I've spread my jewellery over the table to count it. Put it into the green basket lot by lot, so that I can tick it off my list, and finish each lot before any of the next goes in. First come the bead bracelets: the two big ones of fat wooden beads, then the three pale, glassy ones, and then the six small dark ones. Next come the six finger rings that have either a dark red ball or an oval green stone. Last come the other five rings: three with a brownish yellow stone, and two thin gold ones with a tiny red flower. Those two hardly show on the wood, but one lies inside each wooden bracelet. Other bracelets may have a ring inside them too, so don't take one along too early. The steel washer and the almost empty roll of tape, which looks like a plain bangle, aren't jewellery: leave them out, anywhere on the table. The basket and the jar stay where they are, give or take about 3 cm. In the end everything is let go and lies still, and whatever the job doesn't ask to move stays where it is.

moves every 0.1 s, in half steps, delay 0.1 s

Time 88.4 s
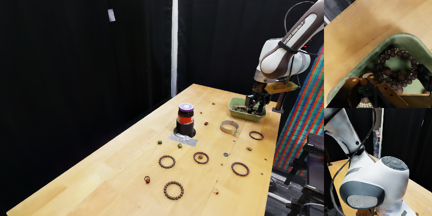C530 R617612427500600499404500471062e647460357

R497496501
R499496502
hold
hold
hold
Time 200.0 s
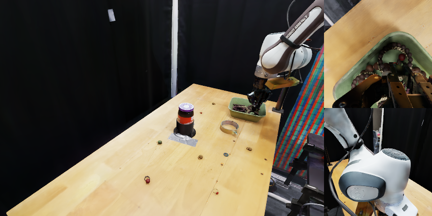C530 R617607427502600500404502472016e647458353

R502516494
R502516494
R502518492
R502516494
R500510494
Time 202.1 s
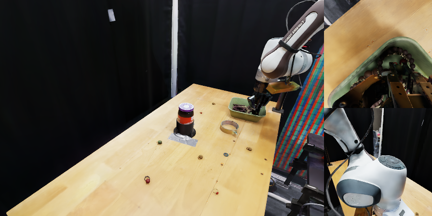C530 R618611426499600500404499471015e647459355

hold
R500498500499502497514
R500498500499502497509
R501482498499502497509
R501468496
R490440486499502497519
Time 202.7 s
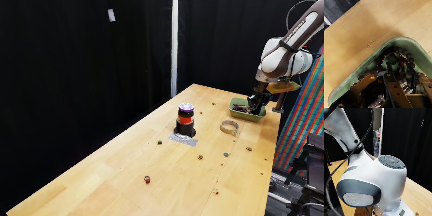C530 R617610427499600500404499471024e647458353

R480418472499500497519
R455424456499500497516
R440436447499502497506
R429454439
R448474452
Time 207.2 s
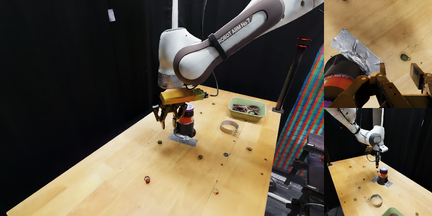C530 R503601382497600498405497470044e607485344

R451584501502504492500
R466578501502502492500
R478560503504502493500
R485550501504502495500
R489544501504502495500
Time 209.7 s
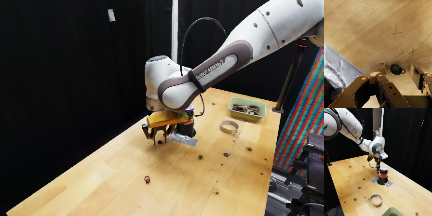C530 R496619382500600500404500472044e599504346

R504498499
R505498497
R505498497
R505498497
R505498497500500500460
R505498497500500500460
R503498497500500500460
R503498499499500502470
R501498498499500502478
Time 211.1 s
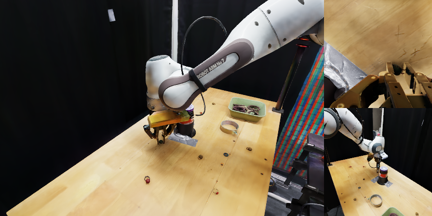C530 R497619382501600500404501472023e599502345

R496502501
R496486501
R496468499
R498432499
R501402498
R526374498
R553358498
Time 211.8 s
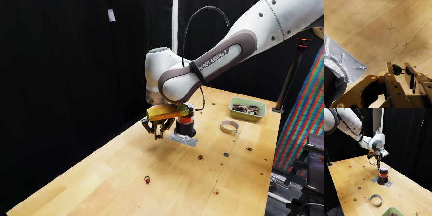C530 R494608383498600501404498472023e602496345

R583386502497500495490
R604416503496500494490
R619448503496498494490
R599472499496498494490
R595486499
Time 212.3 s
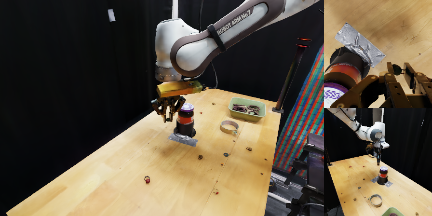C530 R510592385500600501404500473023e611479343

R592494501
R597498504
R581496503
R584494508
R584492513
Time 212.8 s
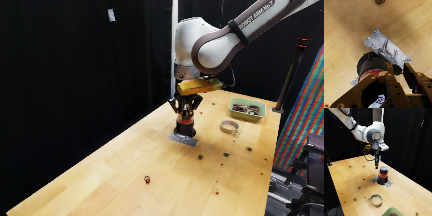C530 R524592386501600500404501473023e619470343

R591494519
R573494515
R573494522
R572494526499496504490
R577494534499496504490
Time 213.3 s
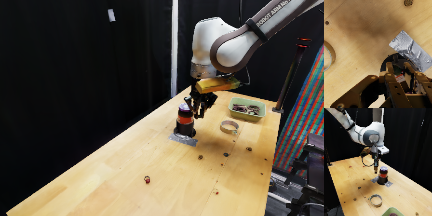C530 R539593391501600500404501473023e627464342

R564492529
R562492535
R562492541
R566494549
R553494543
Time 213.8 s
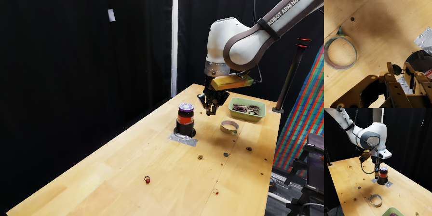C530 R554593398501600500404501473023e633460343

R552494546
R551494550499496504490
R554494560499496504490
R542494552
R542494558
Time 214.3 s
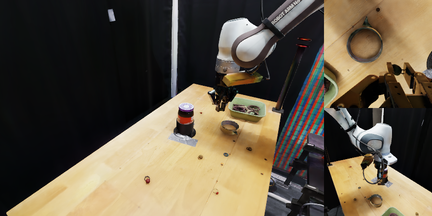C530 R566594408501600499404501474023e637459345

R543494560501494503490
R547494568501494503490
R538494559
R538496563
R540496566
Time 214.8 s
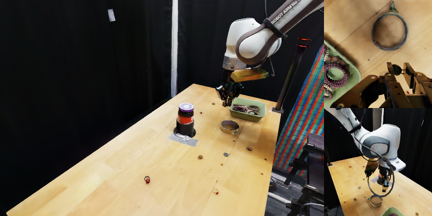C530 R576594418501600499404501473023e640458347

R545498574
R536498564
R535500568
R535502573
R538504582
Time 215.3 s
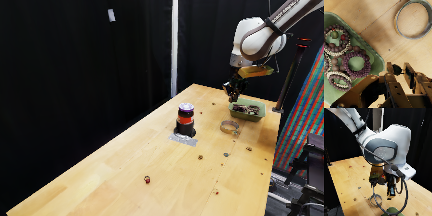C530 R588593429501600499404501473023e642458351

R528504574
R531508580
R532510582
R538512588
R530510577
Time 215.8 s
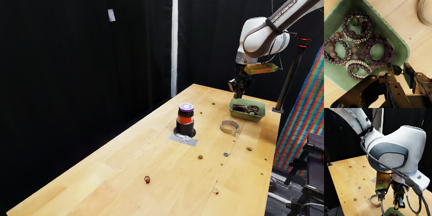C530 R597594439500600500404500473023e644460354

R531518578
R533528578
R537534581
R524530567
R515540557
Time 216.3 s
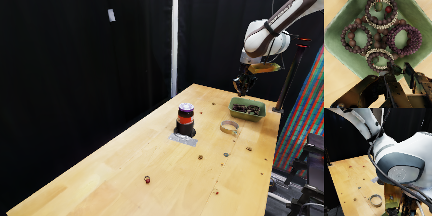C530 R607597449501600500404501473023e644463360

R505546548
R501548542
R496540539
R491538533
R486534529
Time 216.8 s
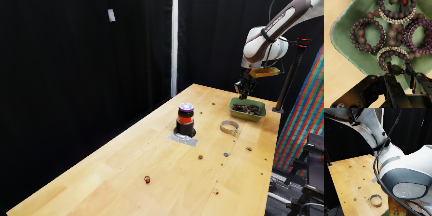C530 R611604452501600499404501473023e643466364

R485530527
R484528524
R484522524
R482522524
R482524524
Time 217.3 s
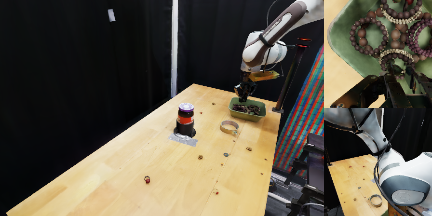C530 R612608452502600499404501473023e642468366

R482526524
R482524524
R480518523
R480514523
R480508523
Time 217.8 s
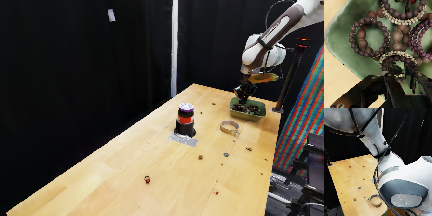C530 R612610452502600499404501473023e641470367

R480508523
R480508523
R485508520
R491508516
R495506509
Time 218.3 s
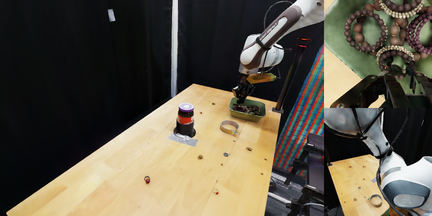C530 R609611454500600500404500471023e641471368

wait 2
R501496496
R502494494
R502496494
R502496494
R502496494
R502496494
R502496494
R502496494
R502494494500500500514
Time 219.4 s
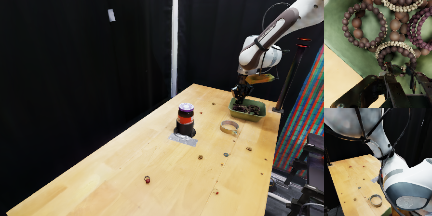C530 R609612455500600500404500471023e641472370

R502492494500500500509
R502478492498500499509
R506466489
R495442475498500499508
R487422462500500500510
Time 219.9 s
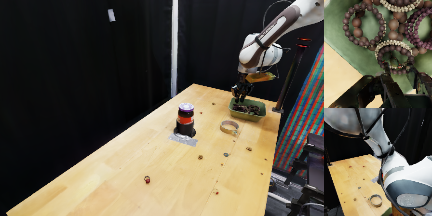C530 R608608455499600500404499471034e642470367

R468428443501500498507
R454440428
R444458419
R460478436
R461490439499504496500
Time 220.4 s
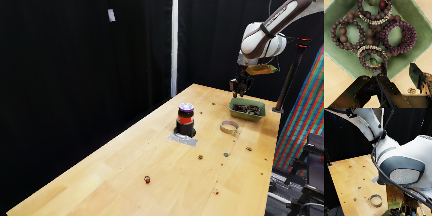C530 R599597445498600499405498470041e643463360

R459498440499504496500
R449502437500504494500
R460500449502504494500
R454500447504504495500
R450502446503504497500
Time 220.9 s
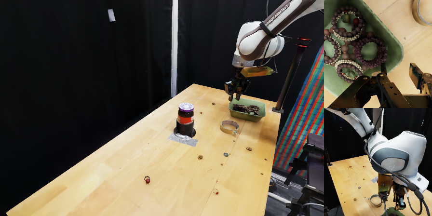C530 R589597433498600498405498470041e641461355

R443502442
R456502454505502497500
R452504453506502496500
R448504452505502497500
R440504447505504497500
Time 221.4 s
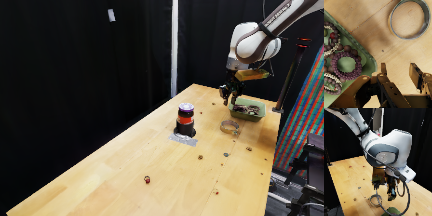C530 R580598424499600497405498470041e639461352

R452504459507504498500
R449504456507504498500
R447506455507504498500
R437506448507504498500
R450506460507502498500
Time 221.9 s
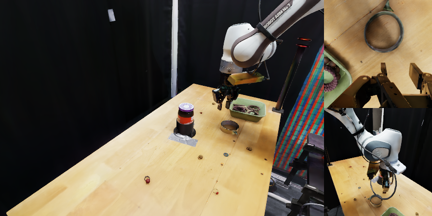C530 R569598413500600496404498470041e636461349

R444506459507502498500
R442508458506502500500
R431508452506504500500
R442508466506504500500
R438510465508504501500
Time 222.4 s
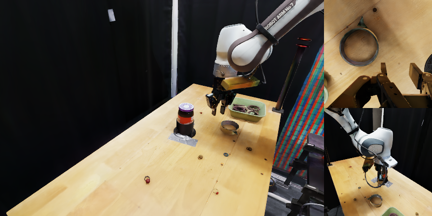C530 R559598402500600496405498470041e633461346

R434514464507504498500
R424516456507504498500
R435518468506502500500
R431518465506502500500
R430520464507504498500
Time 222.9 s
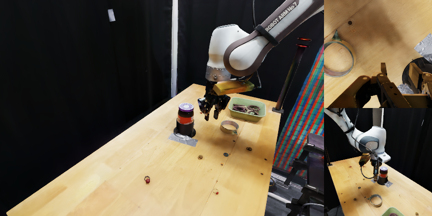C530 R548598391499600497405498470041e630462343

R421518457507504498500
R433518468505504497500
R432520463
R431520461
R424520454503502497500
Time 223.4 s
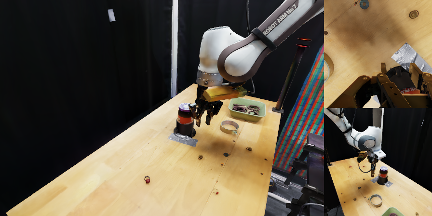C530 R538599383498600498405498470041e626464341

R438518463504502495500
R437518461504502495500
R434518457504504495500
R426518450504504495500
R437518461504504495500
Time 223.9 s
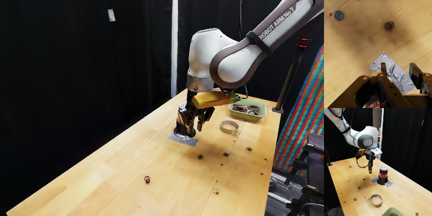C530 R527599373498600498405497470041e621467339

R435520460504504495500
R431522459506504496500
R423522452506504496500
R437520461506502496500
R434522457504502495500
